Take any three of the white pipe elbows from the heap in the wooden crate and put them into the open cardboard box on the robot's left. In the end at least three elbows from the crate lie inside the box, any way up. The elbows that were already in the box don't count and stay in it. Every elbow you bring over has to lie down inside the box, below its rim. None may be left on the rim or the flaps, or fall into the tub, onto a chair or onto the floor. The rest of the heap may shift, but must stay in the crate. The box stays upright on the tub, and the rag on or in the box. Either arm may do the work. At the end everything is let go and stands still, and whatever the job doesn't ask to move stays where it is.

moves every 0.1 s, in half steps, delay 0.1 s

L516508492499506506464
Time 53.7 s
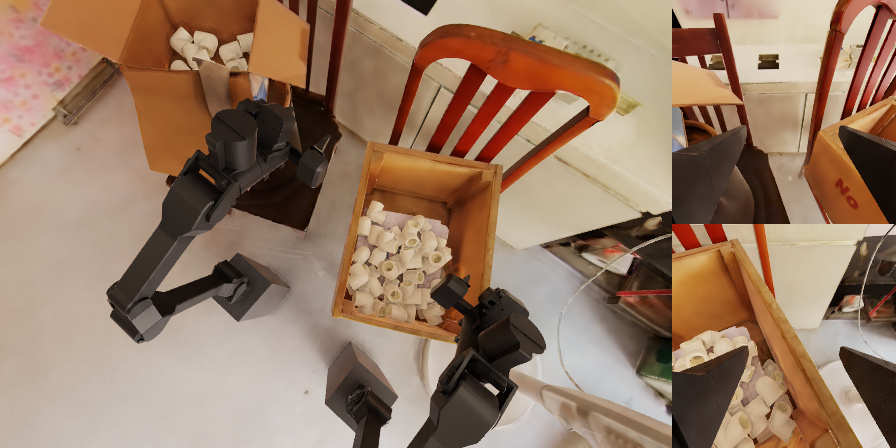C576 R575658256547565560578501437085 L489631332558537572578502437085

L533516481495514513464
L553524469491522519477
L560526463492526523500
L567532452492532527508
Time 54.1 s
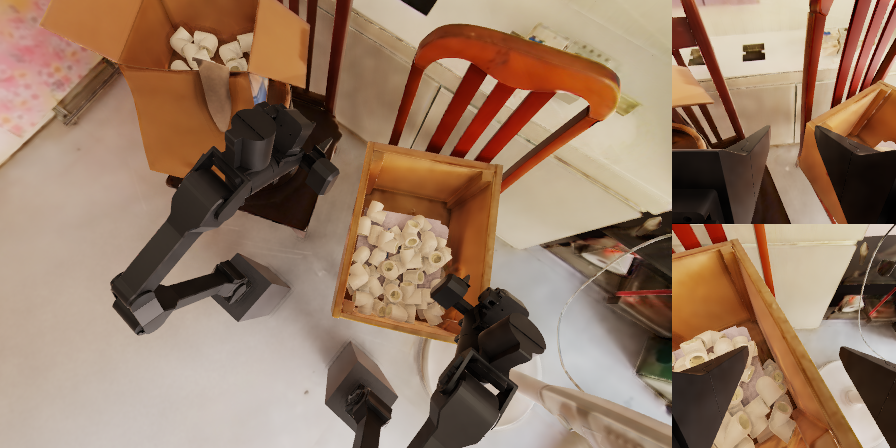C576 R575658256547565560578501437085 L496634328561546564570506429046

L569536444491534529500
L566540440489536530500
L562540437489538528500
L554540437490538526500
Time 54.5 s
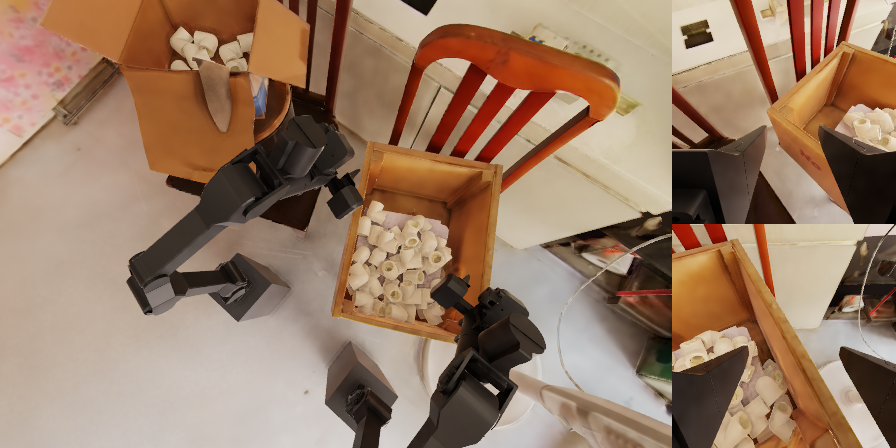C576 R575658256547565560578501437085 L510642317564563545549512414047

L553540434490540526500
L547542433490540526500
L541542434490538526500
L537540433488538524500
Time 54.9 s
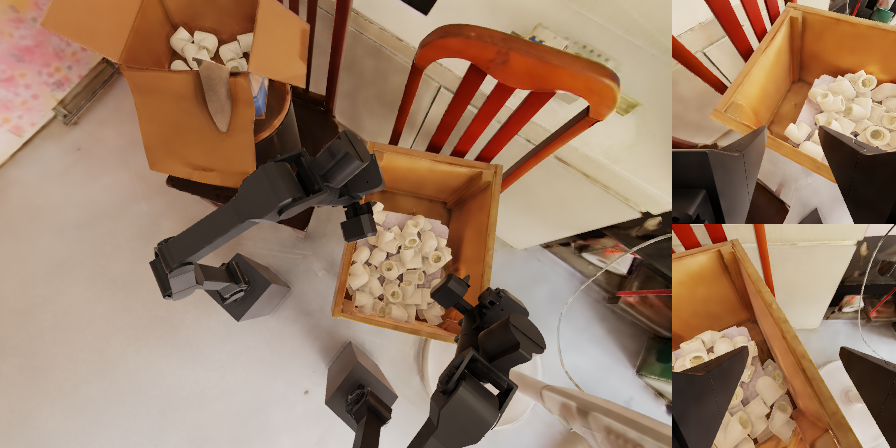C576 R575658256547565560578501437085 L520650304560577523522512403047

L532540434486540523500
L526542434486540523500
L522542433487540521500
L519538439485536519500
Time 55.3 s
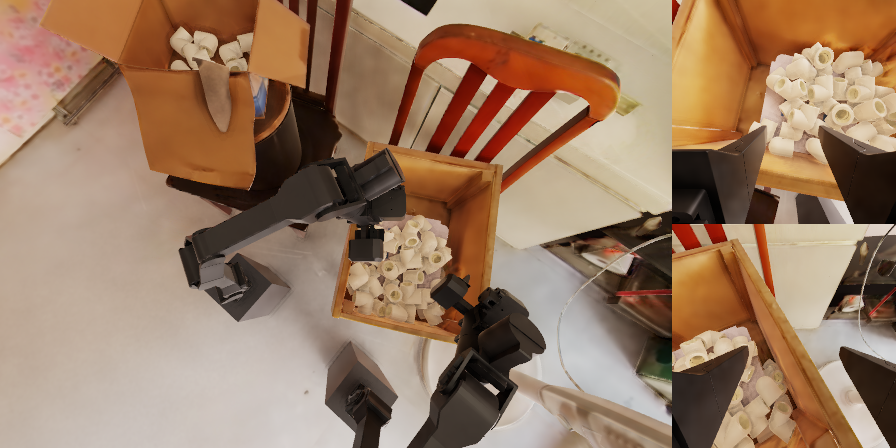C576 R575658256547565560578501437085 L526659290549587500494503400047

L514532448486532515500
L508526457489526514500
L507522463489522510500
L505516470490518508500
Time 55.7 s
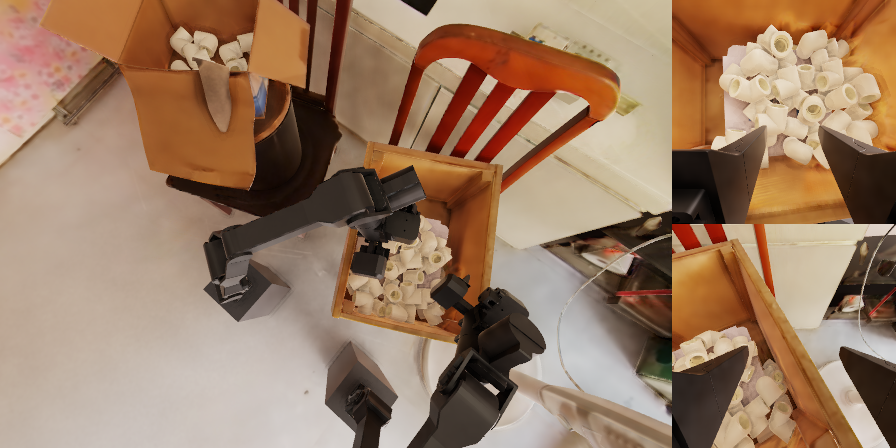C576 R575658256547565560578501437085 L528665280537591482473492404047

L504512476492514506500
L501504488497506503500
L501500496
hold
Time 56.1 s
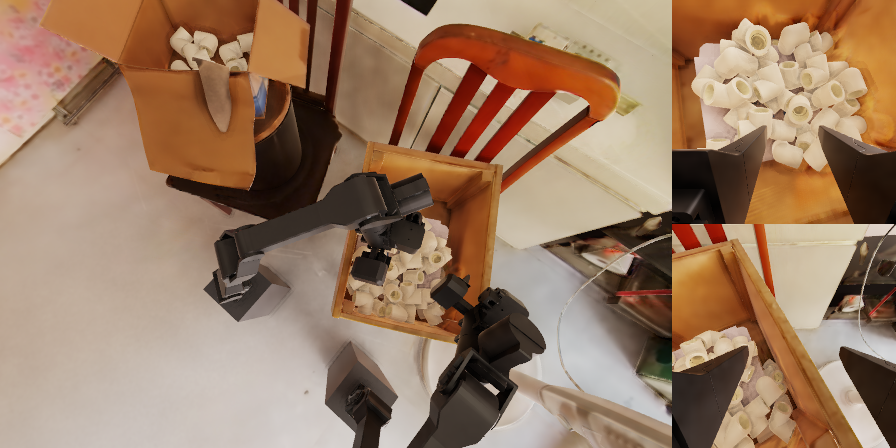C576 R575658256547565560578501437085 L529668276532591475466487407047

hold
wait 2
L503514486499502504500
L508530473498504510500
L512544468497504514500
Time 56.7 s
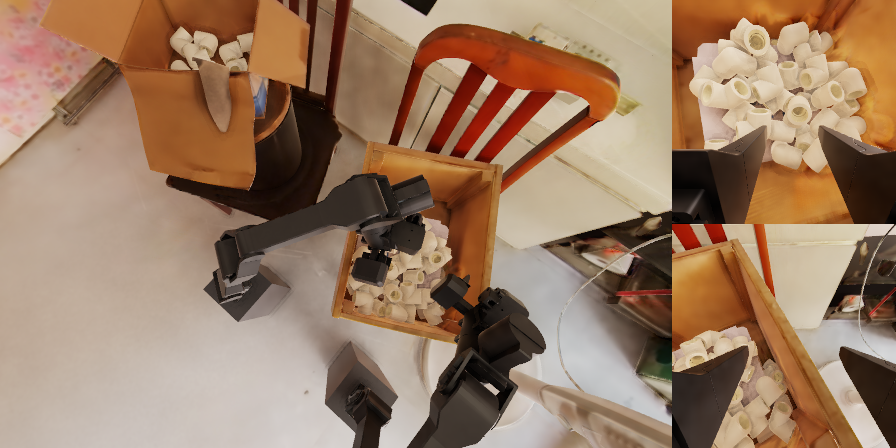C576 R575658256547565560578501437085 L529669275531592475466486407047

L513552470497502514500
L512550476498502510500
L512544484
L507532489
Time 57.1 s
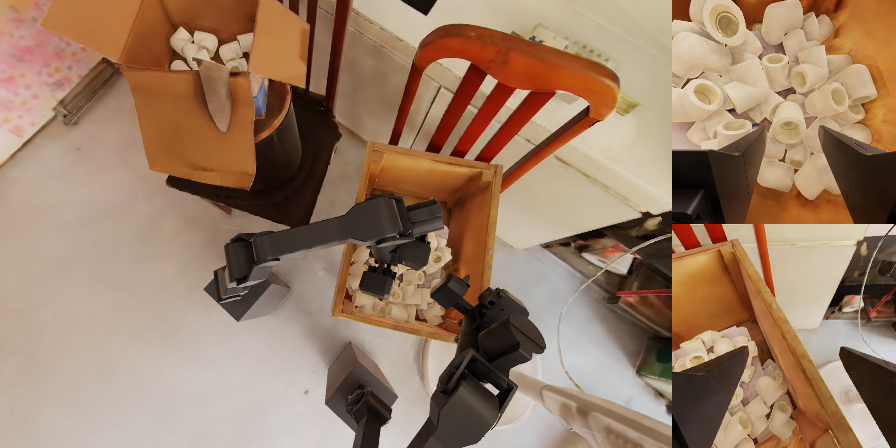C576 R575658256547565560578501437085 L532679269523593473465481408047

L504524493
L503510495500500502460
L502502499500500502460
L502500500500500500467
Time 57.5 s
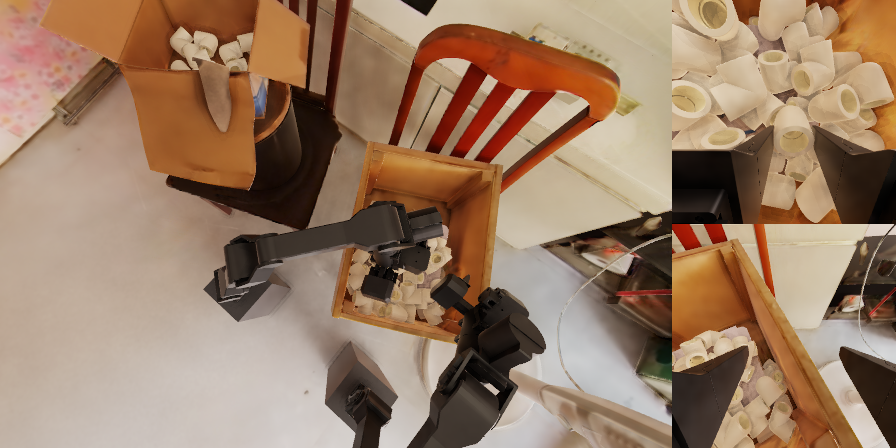C576 R575658256547565560578501437085 L533683268522594472465481408031

L500500500500500500472
L500500500500500500472
L500500500500500500472
L497486505500500498490
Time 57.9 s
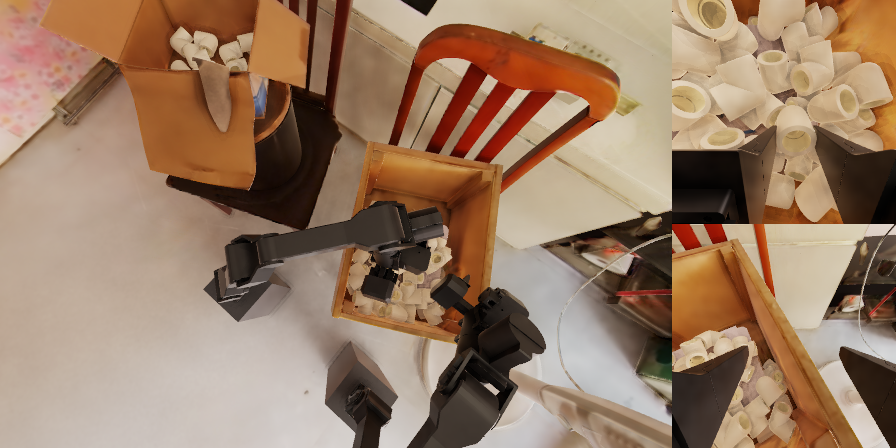C576 R575658256547565560578501437085 L533683268522594472465481408029

L494472509
L493454513502498492490
L490442514503500488490
L489436514502500484490
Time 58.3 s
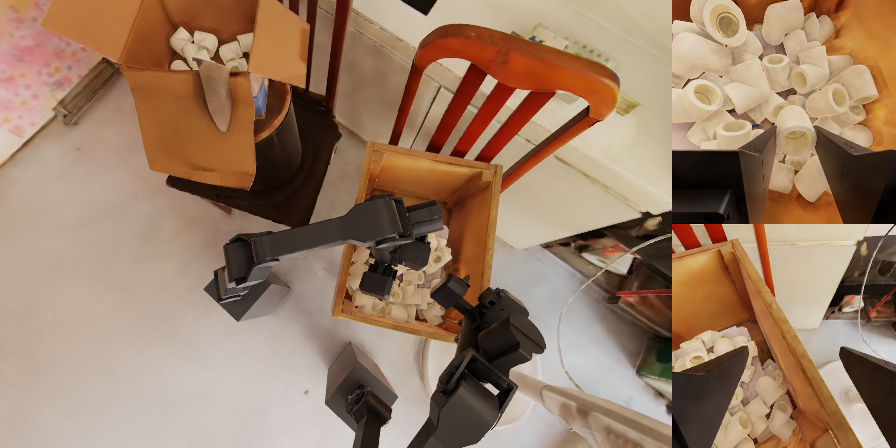C576 R575658256547565560578501437085 L532676270525593473466483408029

L489430512503500480490
L489438510503500480490
L491446510502500482490
L495470505500502490490
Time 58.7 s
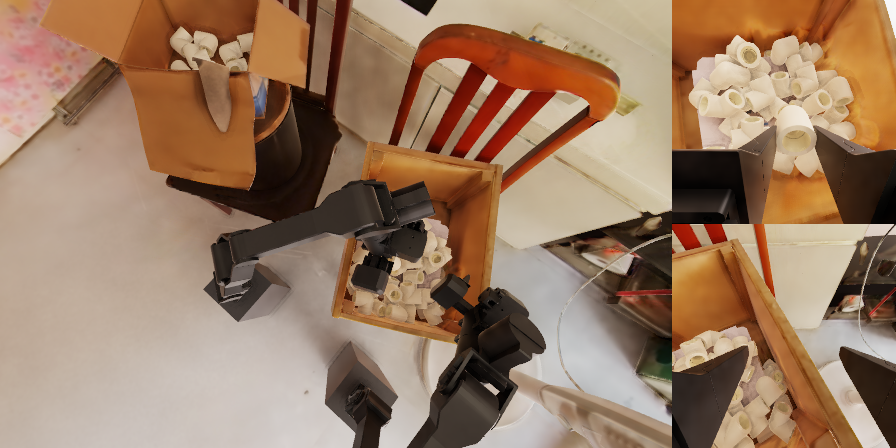C576 R575658256547565560578501437085 L530664273537590475464489407029

L498488501
hold
hold
hold
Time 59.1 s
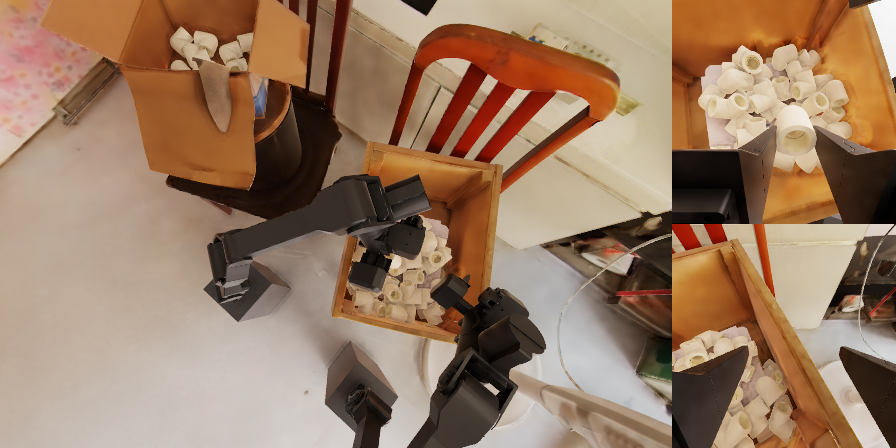C576 R575658256547565560578501437085 L529661273539588475463490408029

hold
L497490514505490497490
L493480529507482496490
L485466546510474492490
L480460557515468489490
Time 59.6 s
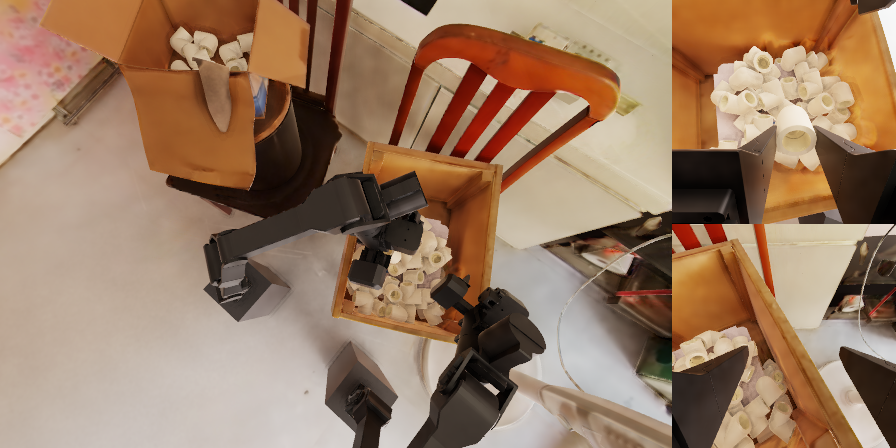C576 R575658256547565560578501437085 L528658277543588481470494405029

L473452563515462487490
L469448571513458487490
L462446573513458487490
L458444572514458485490
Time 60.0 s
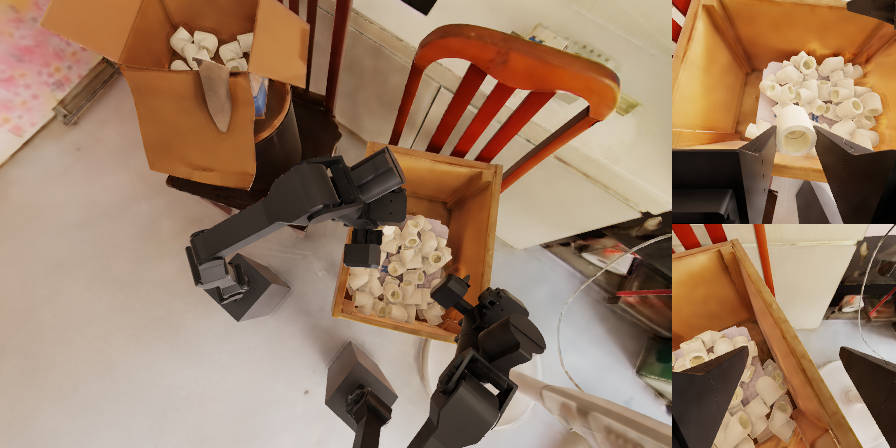C576 R575658256547565560578501437085 L523649290552585503496506400029

L452442573514456483490
L447444574512456482490
L440444572510456484490
L436444569510458484490
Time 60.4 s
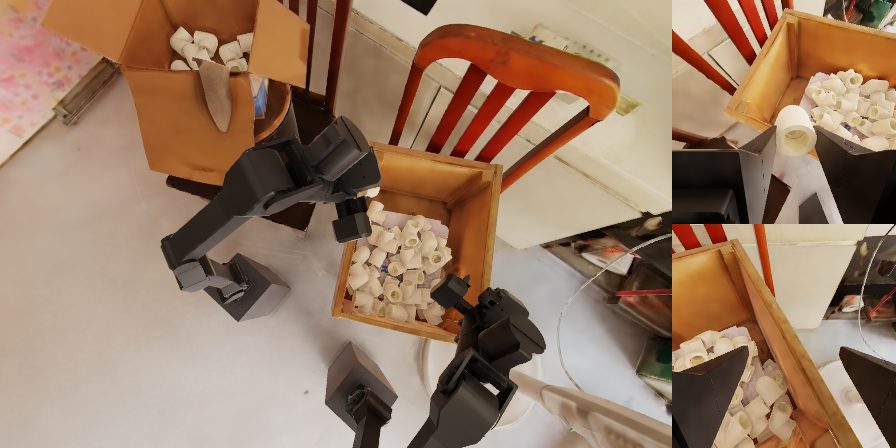C576 R575658256547565560578501437085 L513637304557578527527514405029

L431444566510458482490
L425446564510456482490
L420446561511456480490
L414446560511456480490
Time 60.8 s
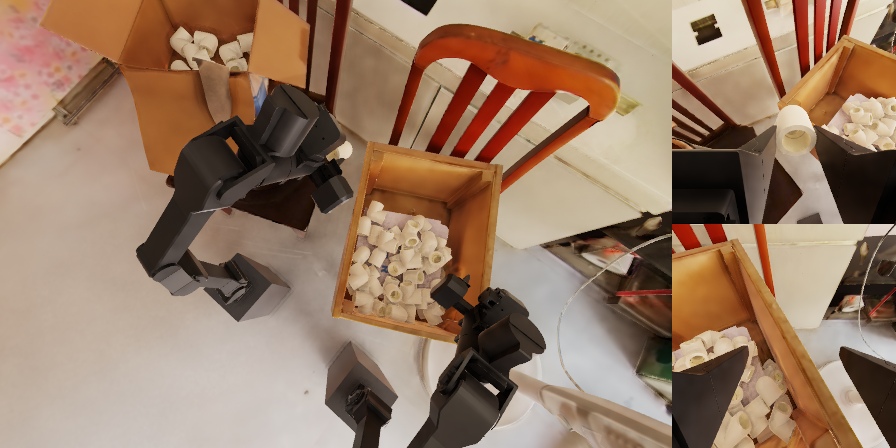C576 R575658256547565560578501437085 L499626318554568549555515418029

L407448552510458482490
L404448547510458482490
L402448540511458480490
L401450534511460480490
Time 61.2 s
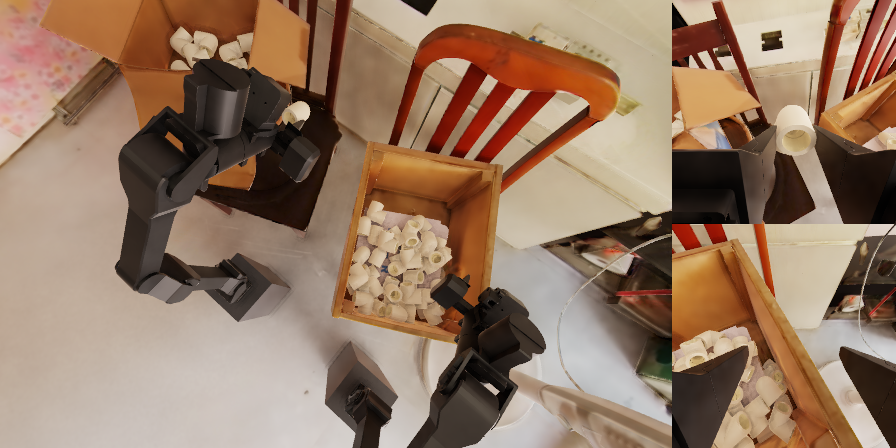C576 R575658256547565560578501437085 L480616328545557569579512439029

L406456525510464482490
L412460516510468484490
L428466509508472485490
L437470506507476489490
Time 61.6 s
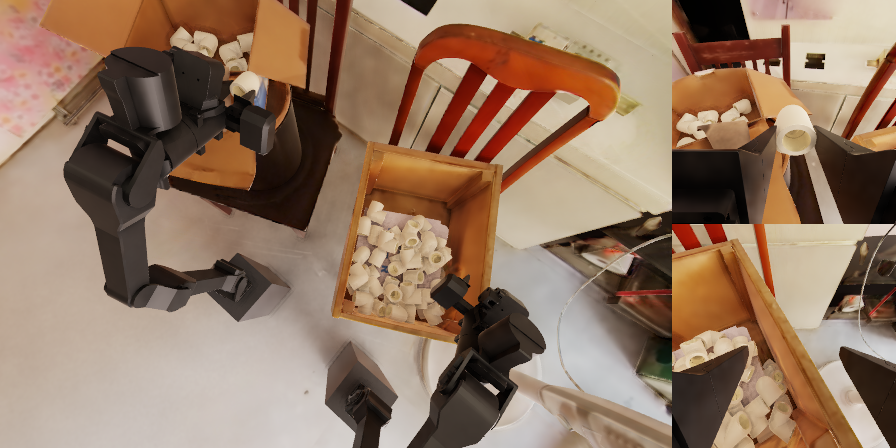C576 R575658256547565560578501437085 L461607333532547582592505462029

L454478501506482491490
L463484499506486493490
L482492498503494497490
L492496500
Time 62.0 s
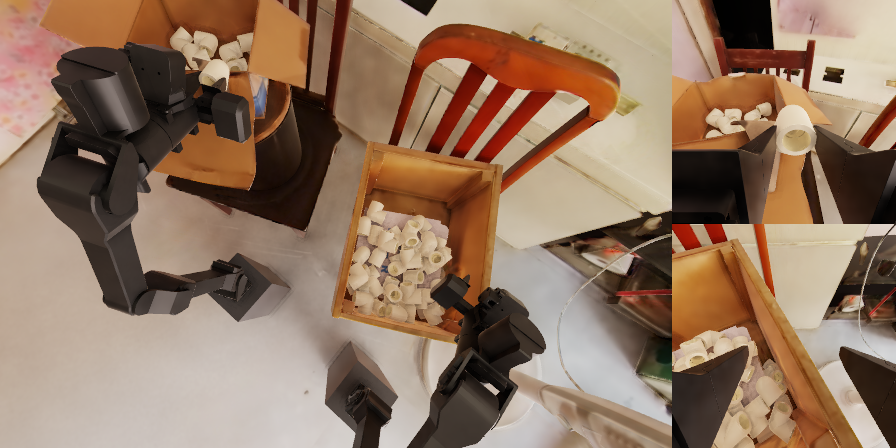C576 R575658256547565560578501437085 L452603334524542588596501473029

hold
hold
hold
hold
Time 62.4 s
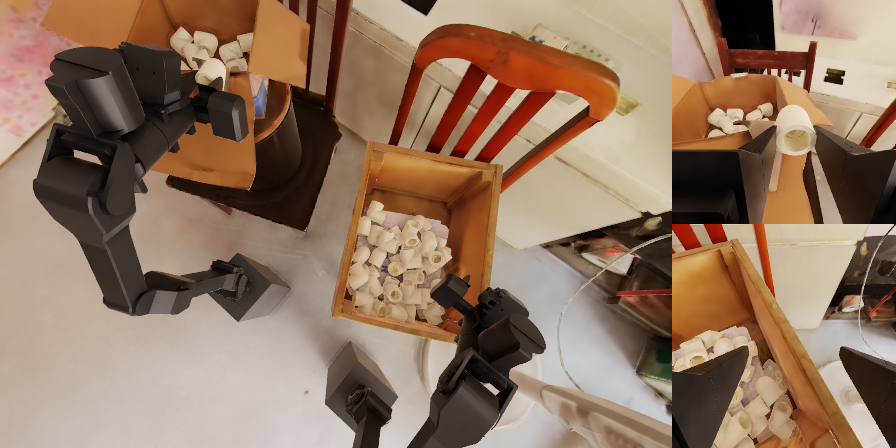C576 R575658256547565560578501437085 L452603334524542588596500473029

L502492525503500495490
L505484548505498489490
L502488577506496485490
L499492590504498484490
L489508598500498484490
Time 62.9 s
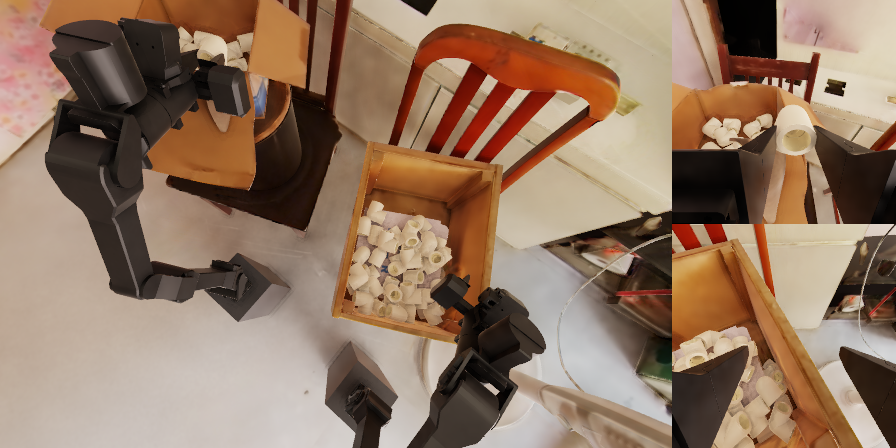C576 R575658256547565560578501437085 L452601345525537589597494475029

L485520599497496485490
L480530602495496485490
L476538609495498485490
L474542599494498484490
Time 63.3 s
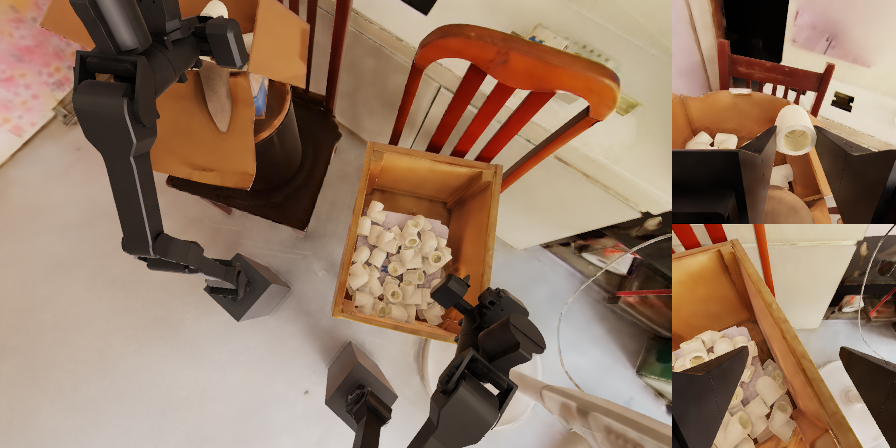C576 R575658256547565560578501437085 L449606366527536589596483478029

L477546589492498484490
L482550576490498483490
L486554569489500485490
L488556559487500487490
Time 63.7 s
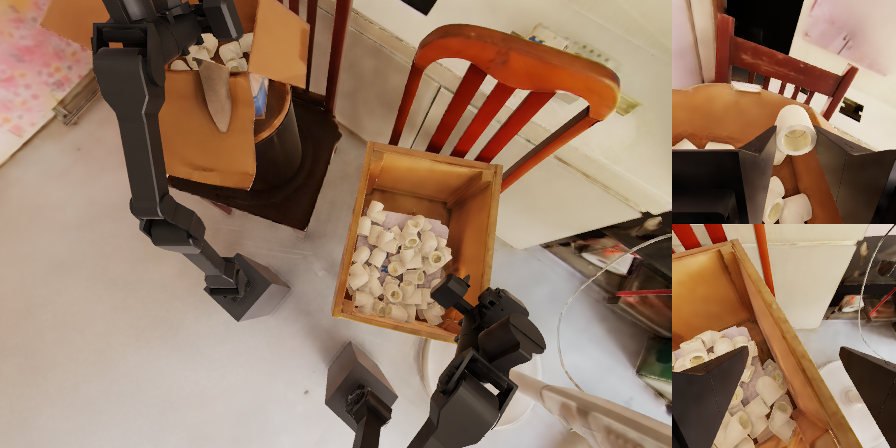C576 R575658256547565560578501437085 L444616383530538587594471480029

L489558553487500487490
L492550543489500487490
L493544537488500489490
L494530525492500492490
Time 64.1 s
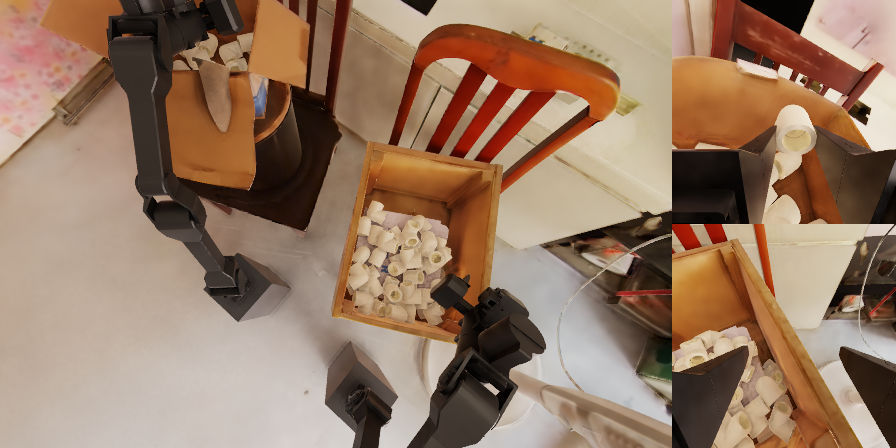C576 R575658256547565560578501437085 L442627393533543584591461484029

L496522518495500495490
L496512509497498497529
L499506504499500498529
L500500502500500500527
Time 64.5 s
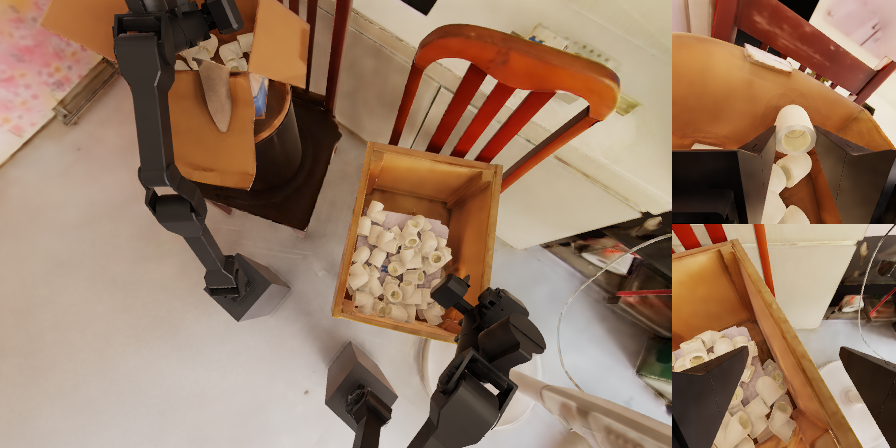C576 R575658256547565560578501437085 L442631396535544583589457486040

L500500500500500500507
hold
hold
hold
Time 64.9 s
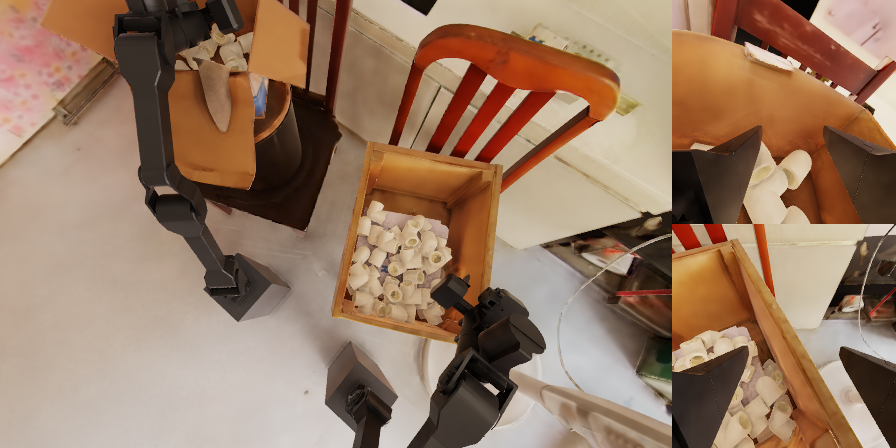C576 R575658256547565560578501437085 L442631396535545582589457486056

hold
L509484490503502503500
L516464477509504504500
L524448467515506506500
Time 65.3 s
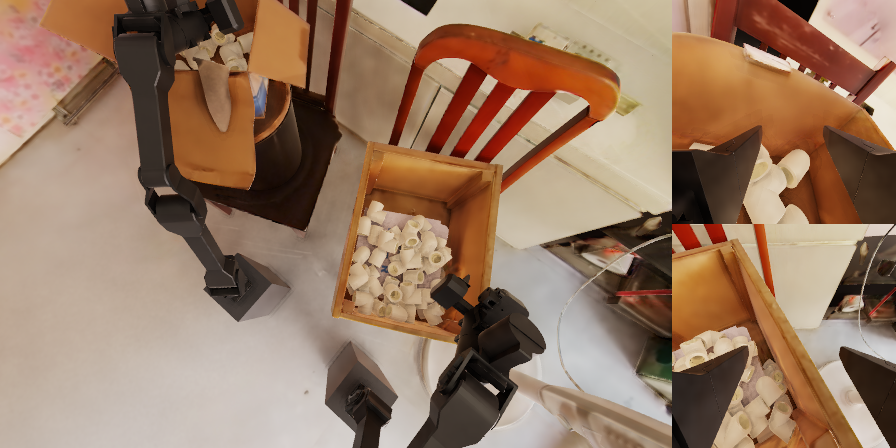C576 R575658256547565560578501437085 L442630395535544583589458485056

L528440461517506508500
L532438454517506508500
L533434446519508509500
L542436436516510510500
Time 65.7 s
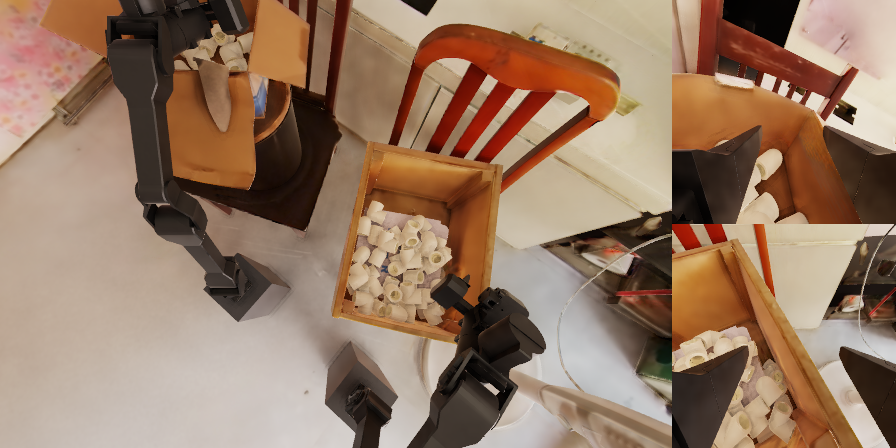C576 R575658256547565560578501437085 L448617387537536586590465476056

L548440429514510510500
L556450421510510509500
L564460414506512508500
L570478412500514508500
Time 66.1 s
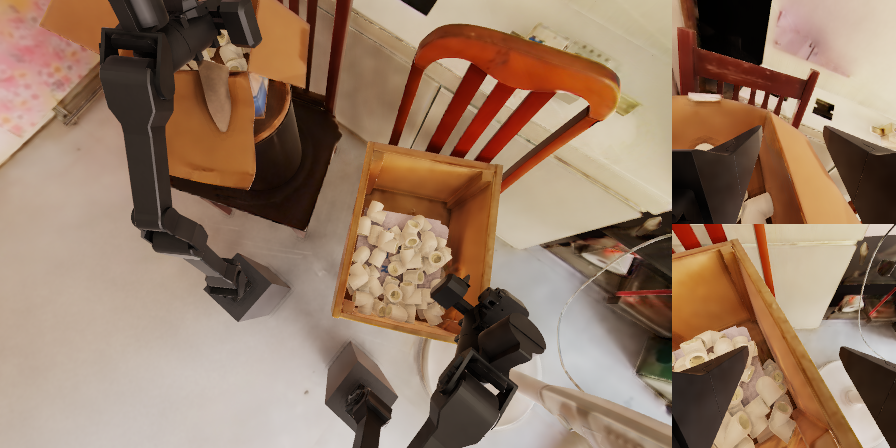C576 R575658256547565560578501437085 L459606372542530586590473466056

L572492414496514507500
L579510418490516506500
L584522423486516507500
L589536431482518506500
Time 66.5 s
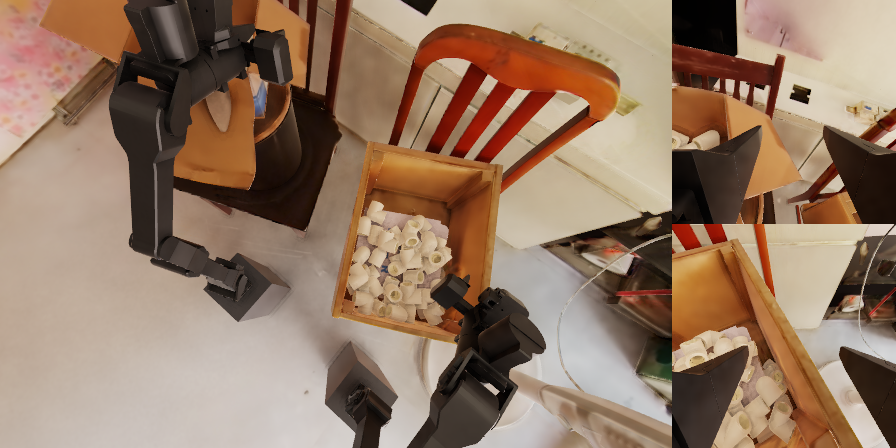C576 R575658256547565560578501437085 L475605355549536579587477457056

L589544437480518507500
L596558443475518509500
L606570443473520510500
L607584447471518511500
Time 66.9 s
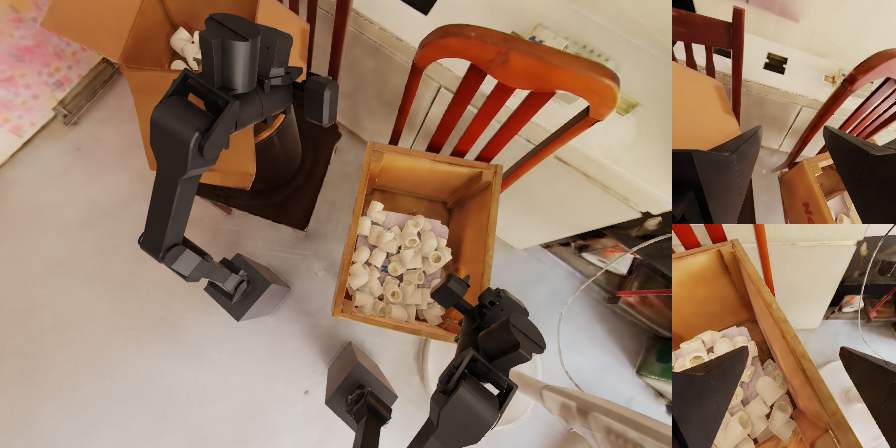C576 R575658256547565560578501437085 L495614342556550566582474449056

L607586447470518513500
L600588442472518514500
L593588436473516516500
L587590428473514516500
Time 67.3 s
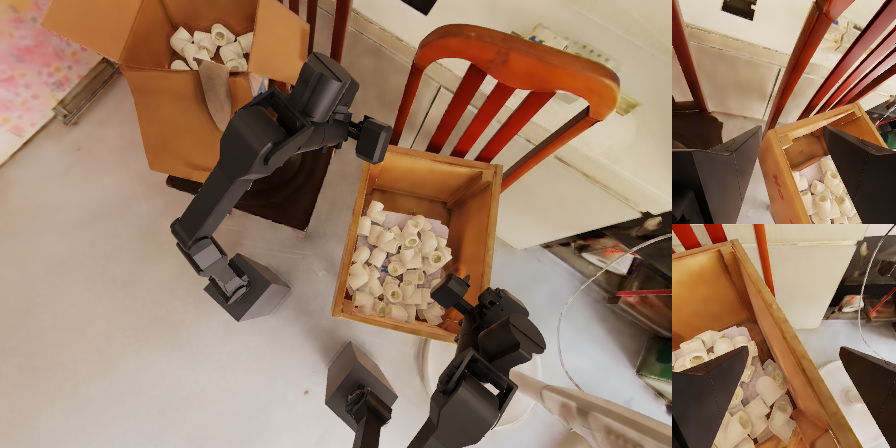C576 R575658256547565560578501437085 L516632330558567547578471444056

L582588423473514516500
L575588417473512518500
L568588413475512521500
L555582415479510520500
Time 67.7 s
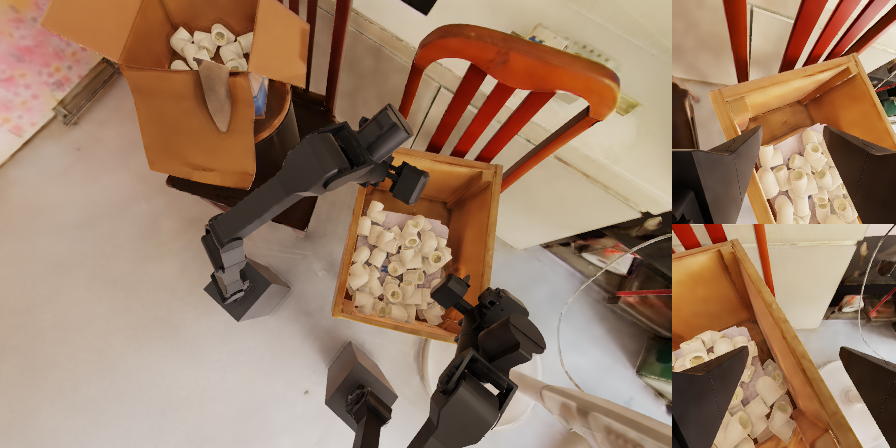C576 R575658256547565560578501437085 L532650314552581528576471443056

L545574422481508518500
L534562434484506515500
L526552442487504513500
L517538457491504510500
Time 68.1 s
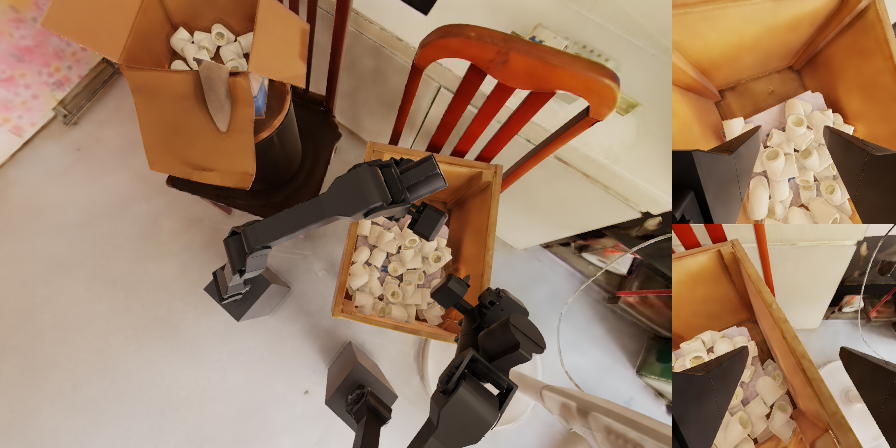C576 R575658256547565560578501437085 L540664299543589516577473442056

L512530468494504509500
L507516481497502505500
L501504494
hold
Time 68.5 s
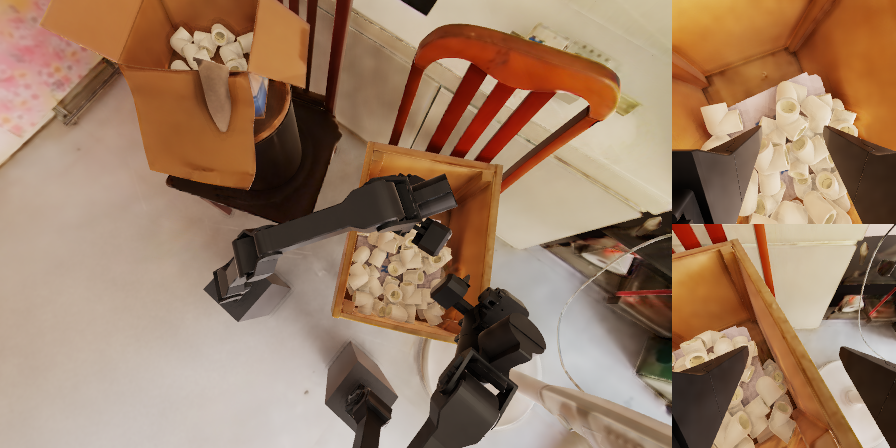C576 R575658256547565560578501437085 L542669293539591511577475441056

hold
hold
L507518504
L515534508
L520550509
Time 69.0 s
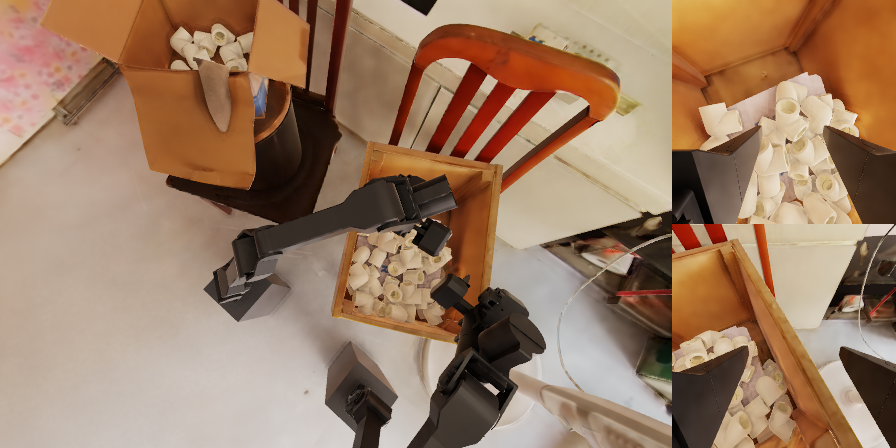C576 R575658256547565560578501437085 L543671293539591512577475441056

L523554508
L519552507
L519558505
L516554504
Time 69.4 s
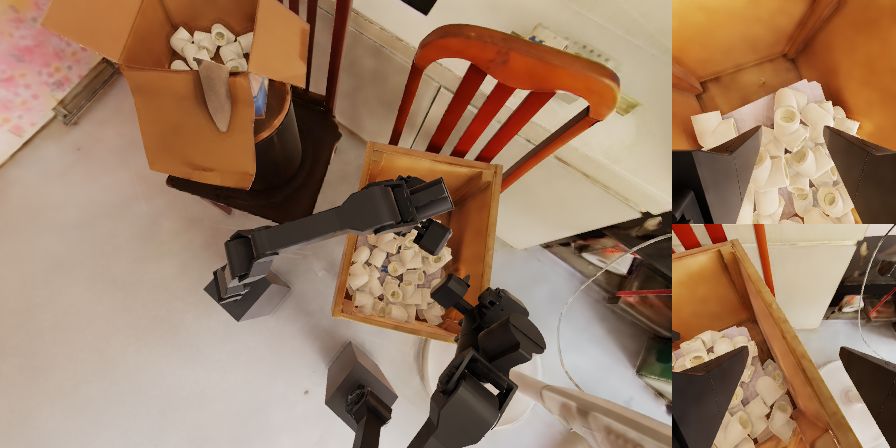C576 R575658256547565560578501437085 L544672294543589515576473441056

L500500500500500500500
hold
L503504497
L498496493
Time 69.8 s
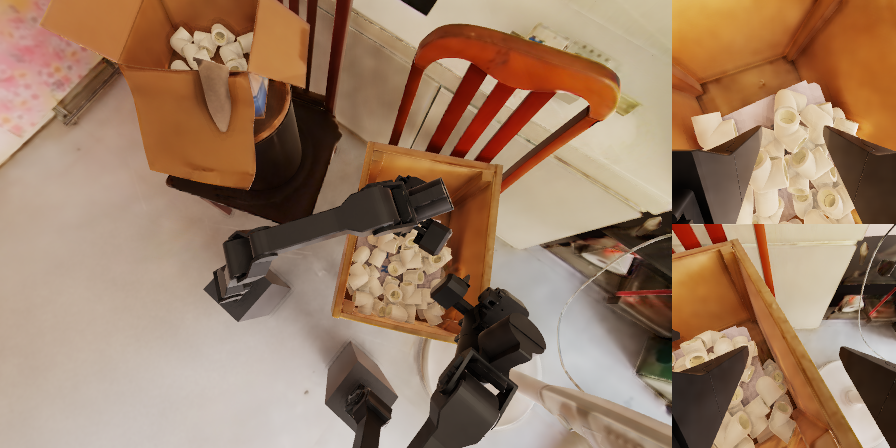C576 R575658256547565560578501437085 L544672294543589515576473442056

L497502495
L502508499
L502506499
L500504498
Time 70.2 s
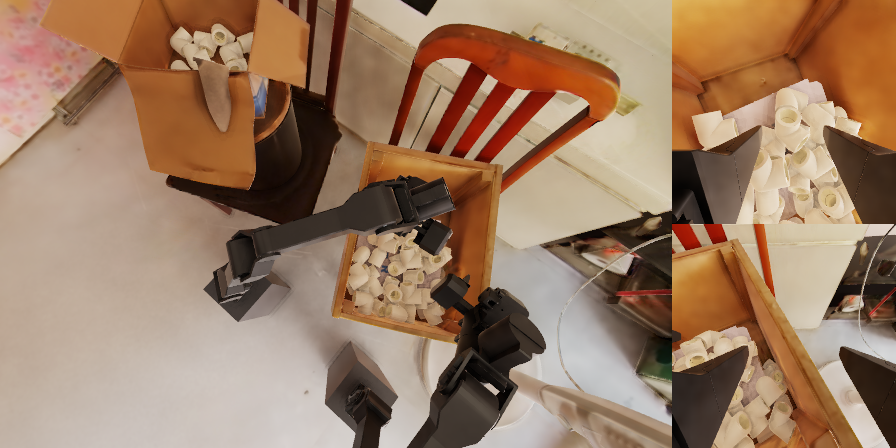C576 R575658256547565560578501437085 L544673294542590515577474442056

L500504498
L501504496
L500502498
hold
L502502499
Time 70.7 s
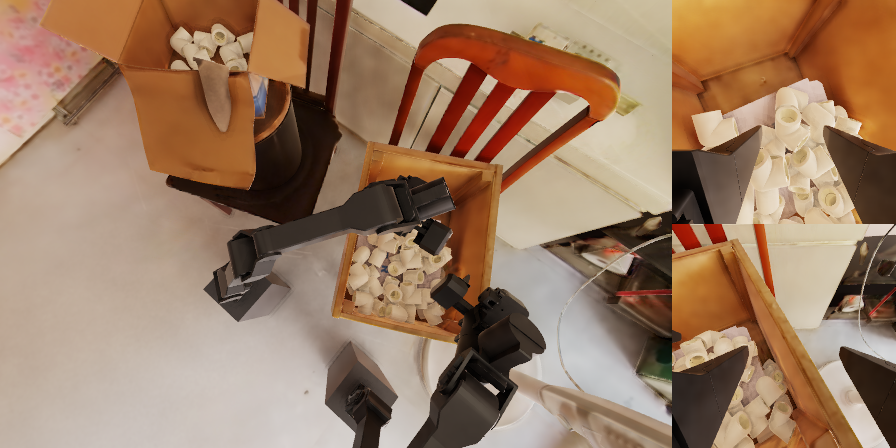C576 R575658256547565560578501437085 L544673294541590514577474442056

L503502497
L503504497
hold
hold
